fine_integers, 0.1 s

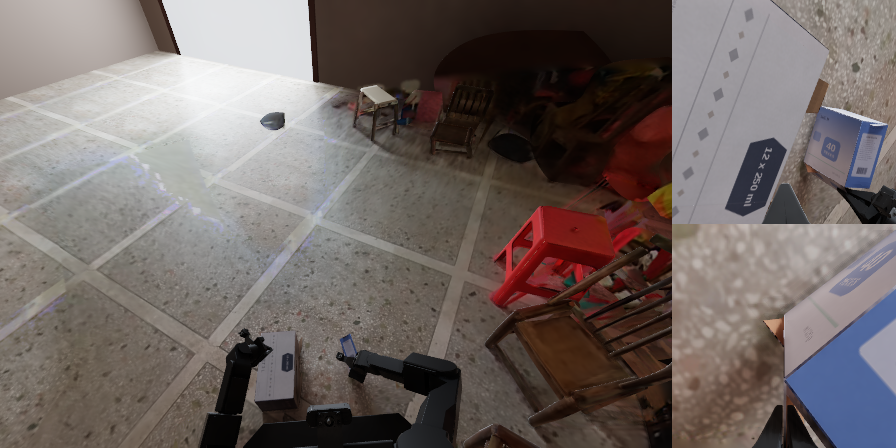R 380 -112 103, 8 11 -99, 88 -47 2, 2. L 445 245 246, 38 -52 -76, 37 -67 64, 0. Camera -48 -16 1464, 70 -3 -71, -5 -100 -1
37991,-11189,10338,-26389,-15932,-1872,211,44482,24521,24573,23764,6560,3252,0

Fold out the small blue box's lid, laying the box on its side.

37607,-10638,9638,-26297,-16015,-1805,0,45575,21085,25137,23824,5780,3205,0
